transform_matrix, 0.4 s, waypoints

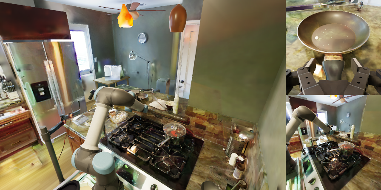R 786 361 418, 77 31 -56, 38 -93 0, 66. Camera -321 -493 1070, 75 53 -39, 57 -82 0
matrix: 0.520 0.375 0.767 0.786 0.208 -0.927 0.312 0.361 0.828 -0.003 -0.560 0.418; gripper: 0.066

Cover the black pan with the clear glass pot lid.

matrix: 0.532 0.356 0.768 0.750 0.198 -0.934 0.296 0.330 0.823 -0.006 -0.568 0.483
